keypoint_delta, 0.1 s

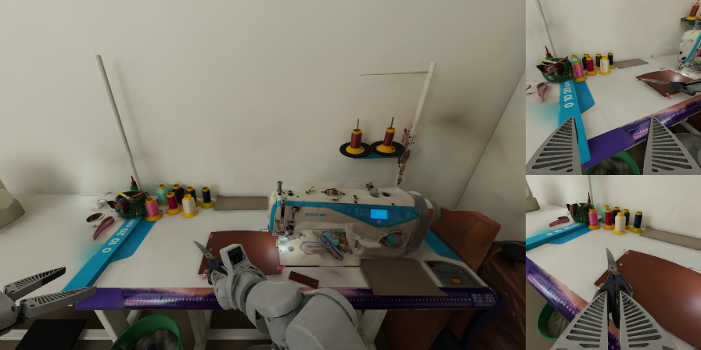R -123 525 417, -47 57 68, 82 0 57, 17. L -466 473 351, 37 47 80, 91 0 -41, 119. Base. Camera 582, 0 45 89, 100 0 0

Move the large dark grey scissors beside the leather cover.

R489499504508499504479500486 L500500500504500498495500502 B500500500
